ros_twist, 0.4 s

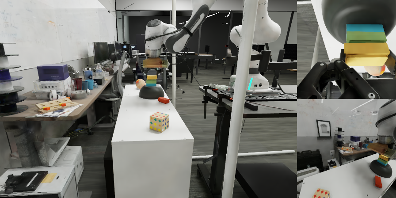R 596 -23 130, 0 -50 -87, 100 1 0, 64. Camera 641 1076 321, -2 -95 -30, -100 2 1

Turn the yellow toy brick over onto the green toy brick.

twist: {linear: {x: 0.008, y: -0.011, z: -0.001}, angular: {x: 0.00, y: 0.00, z: 0.00}}
gripper: {position: 0.023}
